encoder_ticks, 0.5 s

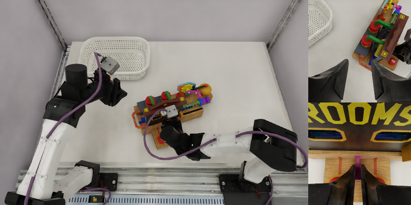R joints 70 90 39 11 43 29, 217 2 63, 82 30 -49, 36 -93 2, 11. L joints -12 55 67 -41 28 11, 257 176 294, 65 -63 -43, -67 -74 7, 41. Camera -182 46 958, 50 1 -86, 1 -100 -1
2844,3077,2492,2173,2533,2373,11,1906,2674,2808,1582,2367,2174,41

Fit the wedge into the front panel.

2832,3072,2522,2112,2506,2388,0,1906,2674,2808,1582,2367,2174,41
